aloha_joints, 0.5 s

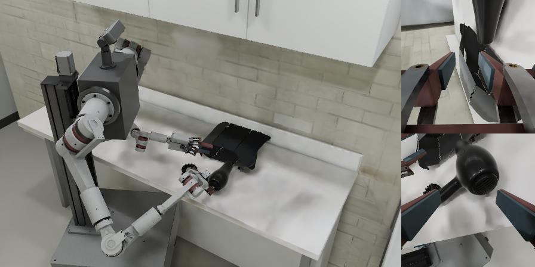R joints 135 -49 -134 -103 84 66 1, 421 -123 86, 19 72 -67, 71 -57 -41, 77. L joints -68 -100 163 -106 92 79 31, 413 83 114, 94 14 -31, -32 10 -94, 35. Camera 539 -1497 1290, -9 82 -56, 99 10 0
[-1.193, -1.743, 2.848, -1.850, 1.608, 1.385, 0.534, 0.45, 2.351, -0.859, -2.341, -1.804, 1.473, 1.149, 0.022, 0.98]

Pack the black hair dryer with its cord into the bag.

[-1.138, -1.675, 2.723, -1.732, 1.870, 1.248, 0.189, 0.46, 2.287, -0.870, -2.286, -1.847, 1.418, 1.150, 0.260, 0.56]
